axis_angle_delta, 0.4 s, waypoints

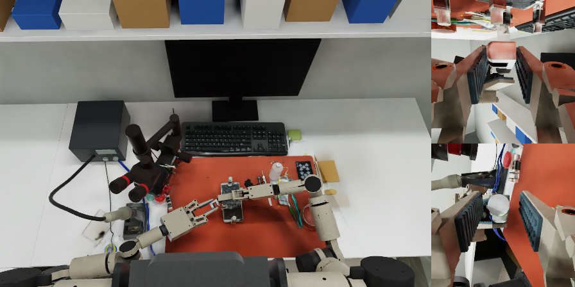R 333 -74 121, -2 94 -35, 20 -34 -92, 32. L 308 -29 111, 48 -84 -25, 87 50 0, 24. Camera 7 -23 1190, 45 -2 -89, -3 -100 1

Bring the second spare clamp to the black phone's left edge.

right position: -0.1 0.8 -0.3; gripper: 3.2
left position: 0.0 0.0 0.0; rotation: 0.48 0.75 -0.45 0.1; gripper: 1.3
